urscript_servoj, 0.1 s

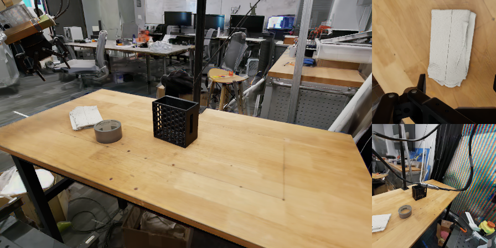R joints 8 24 36 -106 -44 125 8, 543 371 190, 31 -19 -93, -79 48 -37, 88. Camera 49 -367 393, 81 38 -45, 44 -90 2
servoj([0.1389, 0.4138, 0.6325, -1.8556, -0.7652, 2.1753, 0.1374])
rq_move(2)

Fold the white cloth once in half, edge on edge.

servoj([0.1336, 0.3994, 0.6329, -1.8725, -0.7580, 2.1788, 0.1324])
rq_move(0)
